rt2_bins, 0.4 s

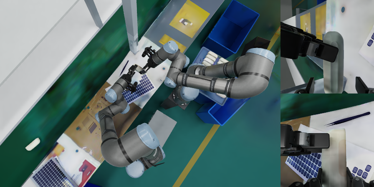R 352 -238 157, 30 50 -81, 8 -86 -50, 39. L 401 -219 155, 7 -86 -51, -4 51 -86, 69. Camera 159 39 1256, 9 -12 -99, -80 -60 0

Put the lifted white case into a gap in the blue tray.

0 92 69 124 131 161 83 254 146 215 147 158 150 148 45
